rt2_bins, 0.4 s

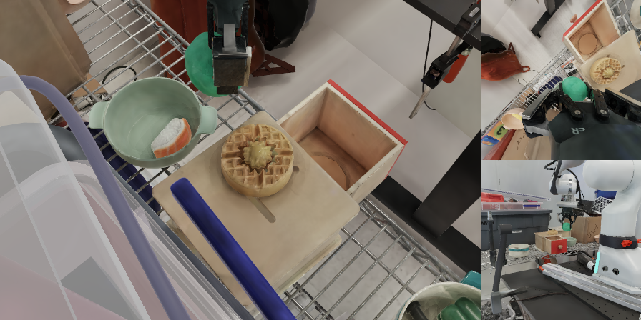R 680 -221 158, 6 0 -100, 63 77 4, 54. Camera 877 25 569, -29 -34 -89, -74 67 -1

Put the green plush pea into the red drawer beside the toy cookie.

0 112 163 125 127 133 184 214
